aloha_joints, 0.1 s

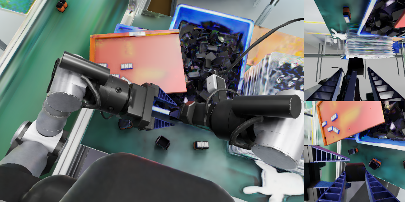R joints -65 -71 41 -131 -96 63 -23, 305 -37 270, 16 59 -79, 14 -81 -57, 41. L joints -28 25 -3 -133 76 91 -68, 302 -19 278, 13 -81 -57, 99 17 -1, 57. Camera 143 -10 835, 30 10 -95, 30 -95 0
[-0.494, 0.437, -0.046, -2.326, 1.327, 1.591, -1.186, 0.55, -1.134, -1.246, 0.712, -2.281, -1.679, 1.105, -0.400, 0.40]

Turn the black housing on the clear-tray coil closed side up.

[-0.501, 0.544, 0.082, -2.360, 1.489, 1.614, -1.222, 0.55, -1.134, -1.246, 0.712, -2.281, -1.679, 1.105, -0.400, 0.28]
